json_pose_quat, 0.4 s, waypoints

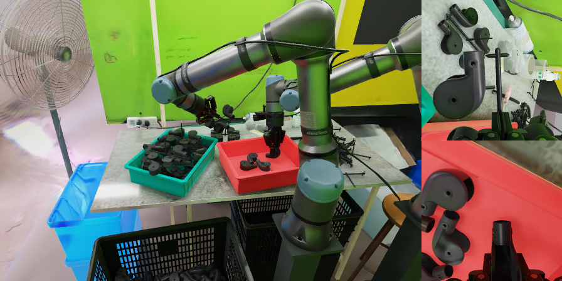R 387 194 56, -31 -1 -95, 54 -82 -17, 26. L 491 439 196, 41 -71 -57, 28 -50 82, 5. Camera -499 608 644, 86 -13 -50, -14 -99 1
{"right": {"position": [0.387, 0.194, 0.056], "rotation": [0.043, -0.943, -0.295, 0.150], "gripper": 0.026}, "left": {"position": [0.491, 0.439, 0.196], "rotation": [0.445, 0.857, 0.228, 0.121], "gripper": 0.005}}

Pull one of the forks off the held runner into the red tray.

{"right": {"position": [0.389, 0.194, 0.066], "rotation": [0.040, -0.942, -0.297, 0.152], "gripper": 0.048}, "left": {"gripper": 0.000}}
